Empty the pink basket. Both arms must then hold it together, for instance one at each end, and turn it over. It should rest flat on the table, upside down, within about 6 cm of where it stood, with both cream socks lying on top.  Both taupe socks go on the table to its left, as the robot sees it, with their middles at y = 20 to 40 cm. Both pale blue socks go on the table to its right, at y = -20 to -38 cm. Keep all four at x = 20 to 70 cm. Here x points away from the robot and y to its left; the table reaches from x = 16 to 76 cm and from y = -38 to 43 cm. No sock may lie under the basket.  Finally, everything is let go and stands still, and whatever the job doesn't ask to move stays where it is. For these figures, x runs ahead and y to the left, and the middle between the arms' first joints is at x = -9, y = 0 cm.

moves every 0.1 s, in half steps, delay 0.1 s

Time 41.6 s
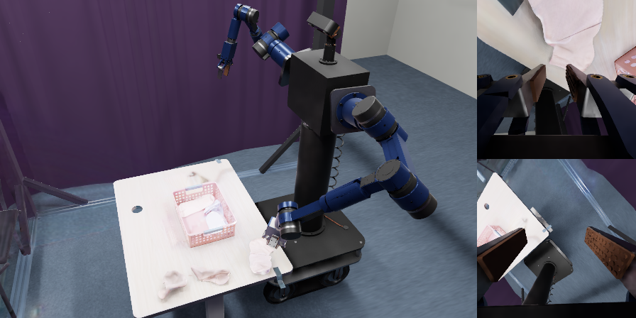C534 R478689708475596492537517591076 L530776510494591541409478535029

L469466517523432459500
L471468515519446469500
L485486507508478488500
hold
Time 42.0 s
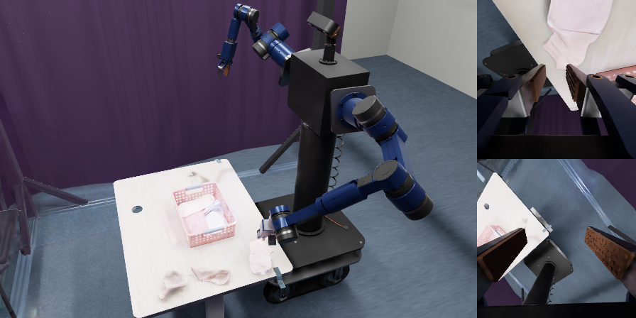C534 R478689708475596492537517591076 L525770512497586550400499496029

hold
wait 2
L497500501501496498500
L490502505505484491500
L480504510511470481500
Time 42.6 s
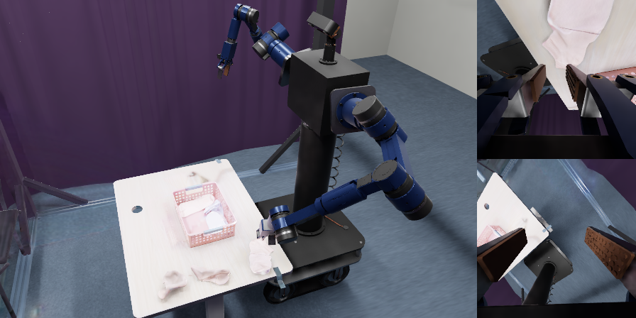C534 R478689708475596492537517591076 L524770513497586551400501492029

L468504514516456472500
L455504518523446466500
L444502521527440459500
L433500521530434455500
